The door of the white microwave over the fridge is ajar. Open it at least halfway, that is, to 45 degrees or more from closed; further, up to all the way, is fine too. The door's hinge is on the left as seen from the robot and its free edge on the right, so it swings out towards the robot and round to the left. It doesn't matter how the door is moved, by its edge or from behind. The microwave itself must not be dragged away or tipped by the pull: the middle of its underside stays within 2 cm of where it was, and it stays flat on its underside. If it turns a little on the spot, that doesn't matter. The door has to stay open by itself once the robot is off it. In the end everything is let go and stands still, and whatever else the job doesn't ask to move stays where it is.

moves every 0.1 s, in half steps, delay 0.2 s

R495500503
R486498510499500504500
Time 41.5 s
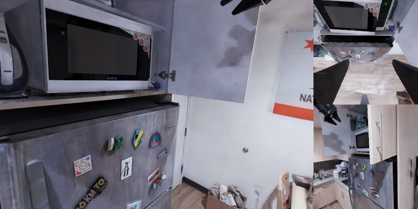C511 R549458377441563551564497577085

R470496524503498506500
R456494538505498511500
R444494551506498513500
R437496562506498517500
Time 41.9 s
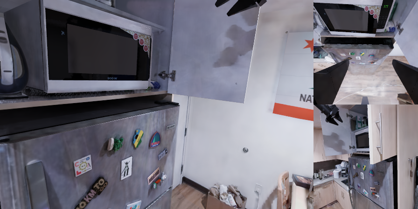C511 R544458382439560551563498577085

R429498571507498519500
R426504579507498519500
R426506584509498521500
R425512588511496522500
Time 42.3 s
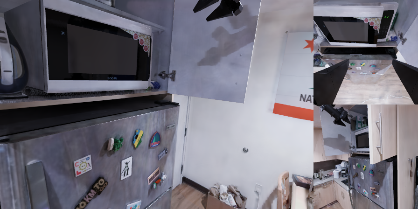C511 R533458394433551553563501578085

R429520591513496522500
R437526592513496522500
R443532591515496520500
R450540586515496520500
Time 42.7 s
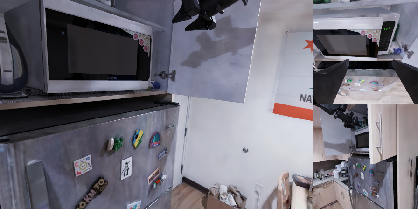C511 R517464415424534555560505580085

R459544579515494520500
R468544572516494518500
R477546565516496516500
R484548556514496516500
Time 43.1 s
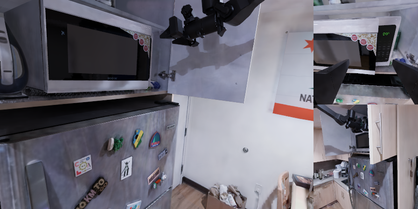C511 R509472430419520556557505582085

R490550545512496514500
R495546538512496512500
R498540530513496510500
R501530522509496507500
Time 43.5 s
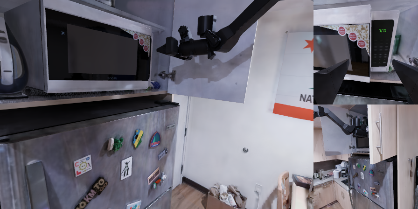C511 R507483441417505555555502583085

R500524514507498505500
R499514506
R500504502
hold
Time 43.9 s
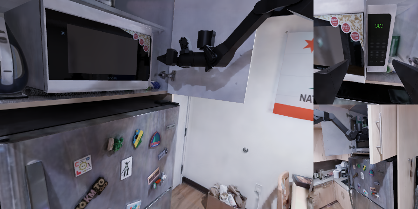C511 R507489445416499554554500584085

hold
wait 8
R489500507500498500460
R480500513500498500460
R482502514500498500460
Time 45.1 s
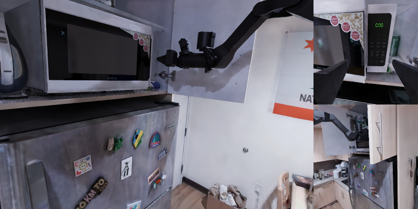C511 R507489445416499554554500584071

R482504512500498500460
R480502515500498500472
R482500512500500502484
R482500514
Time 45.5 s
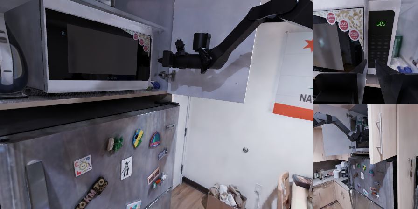C511 R503490448415499552552500585000

R480504515500498500500
R484502512
R484500512
R476500513
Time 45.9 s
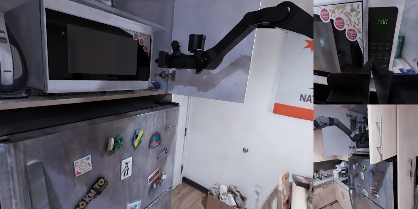C511 R499490450414499551551500586000

R484502512
R484498512
R482498516
R484498512500498500500
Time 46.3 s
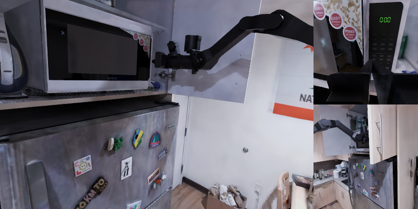C511 R495491452414499551551500586000

R483498504
R482498499500498500500
R481498493500496500500
R484500486
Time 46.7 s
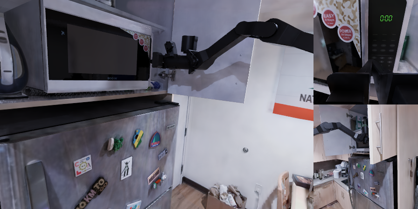C511 R492491454414499551551500586000

R492502483
R497502479
R506504475498496500500
R510506471
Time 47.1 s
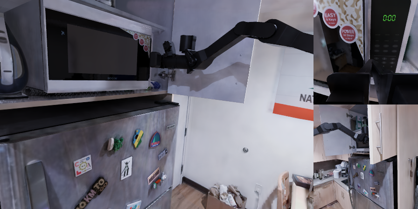C511 R492490453414498551551500586000

R511504467
R509504467
R511502467500498498500
R511504467
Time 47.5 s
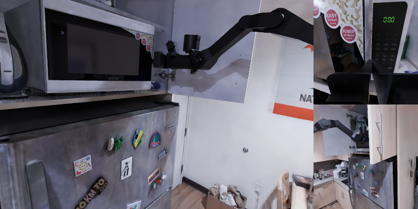C511 R495491449414499551551500586000

R512504469
R508504473
R506504473498496498500
R508506471
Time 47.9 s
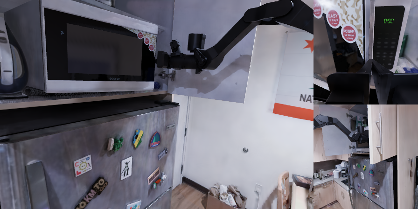C511 R499491445414499551551500586000

R511504467
R509506467
R509506467
R509502467
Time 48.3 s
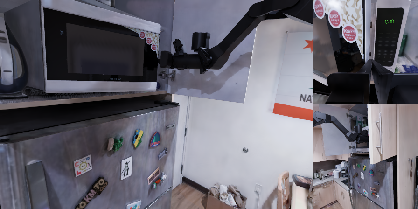C511 R502491440414500551551500586000

R511506467498496498500
R508504473
R506504473
R506504469
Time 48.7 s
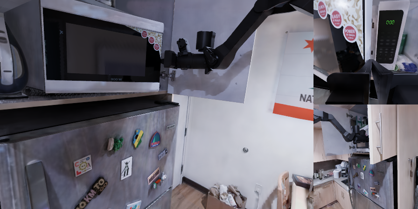C511 R505491435414501550550500586000

R507502467498496500500
R507506465
R509504467
R509504467498496498500
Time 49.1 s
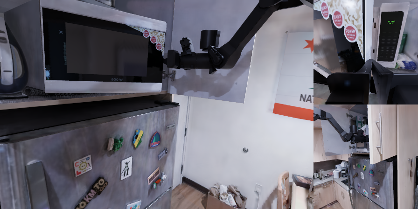C511 R507491430413501550550500587000

R507506467
R504504470
R504504470500496498500
R504506468
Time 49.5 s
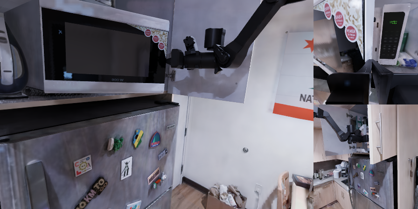C511 R510491425413502549549500587000

R505506464498494498500
R507506465498494500500
R505504464
R505504464
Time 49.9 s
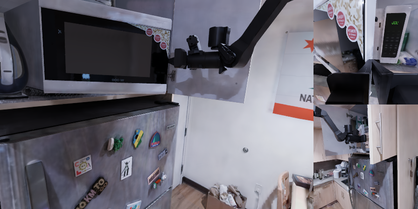C511 R512491421412503548548500588000

R505504464498494498500
R502504470498494498500
R502504470
R503506466500496498500
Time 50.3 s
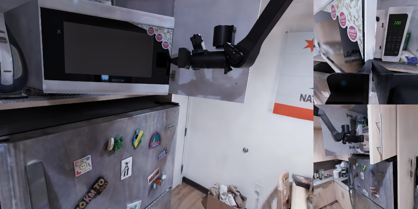C511 R514491415412503547547500588000

R503506464500494498500
R503506462498492498500
R501506462498494498500
R501504462498494498500
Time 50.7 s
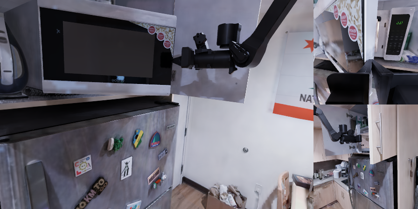C511 R516491410411504545545499589000

R501504462498494500500
R500506468498494500500
R499506467500492498500
R499504465498492498500
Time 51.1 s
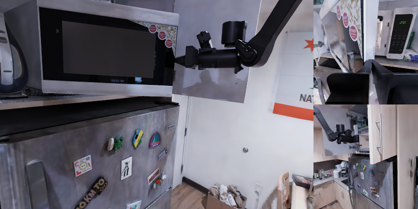C511 R517492404410504544544499590000

R497504461498492498500
R498506459498492498500
R498504459500492500500
R502502460500492500500
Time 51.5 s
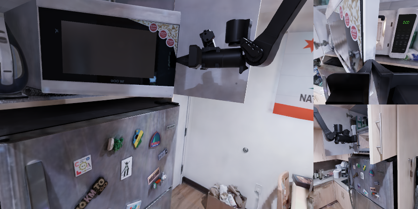C511 R518492399409505542542500591000

R505502462498492498500
R504502468498492498500
R502502472498494498500
R499502476500494500500
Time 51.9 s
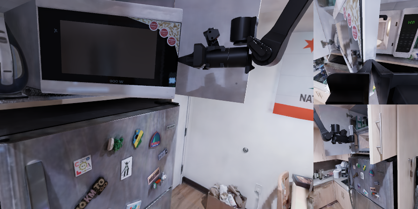C511 R519492392408506538538500593000

R499500478
R499500478500496500500
R499502480498496498500
R501500482
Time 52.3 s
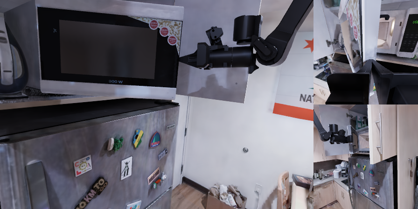C511 R519492389407506536536500593000

R500500484500496500500
R498502484
R500502488500496500500
R500500488
